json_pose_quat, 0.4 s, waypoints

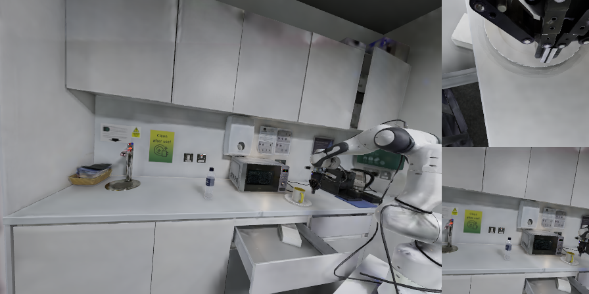R 503 -276 92, 3 1 -100, 86 -51 2, 0. Camera -28 909 466, 86 -50 -10, -49 -86 11
{"arm": {"position": [0.503, -0.276, 0.092], "rotation": [0.004, 0.870, 0.493, 0.014], "gripper": 0.000}}

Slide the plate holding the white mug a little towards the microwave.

{"arm": {"position": [0.500, -0.284, 0.087], "rotation": [0.001, 0.873, 0.487, 0.002]}}
